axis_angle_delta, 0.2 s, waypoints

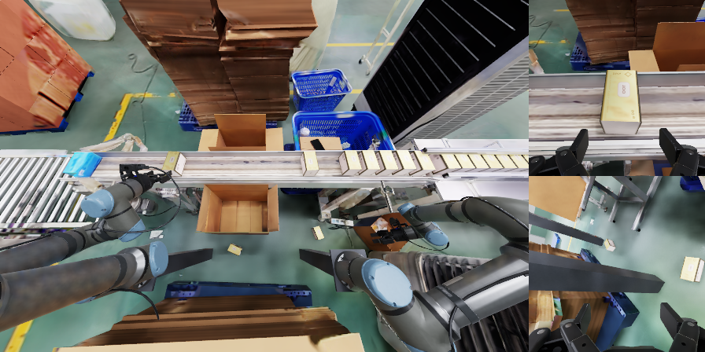R 132 -787 -279, -13 81 -57, 41 -48 -78, 88. L 431 421 115, 71 0 -70, 0 -100 0, 87. Camera 118 -94 779, 40 1 -92, 0 -100 -1

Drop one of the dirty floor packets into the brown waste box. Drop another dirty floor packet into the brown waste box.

right position: -2.0 5.1 -11.7; rotation: 0.02 0.27 -0.96 16.6; gripper: 8.8
left position: 0.0 0.0 0.0; gripper: 8.8
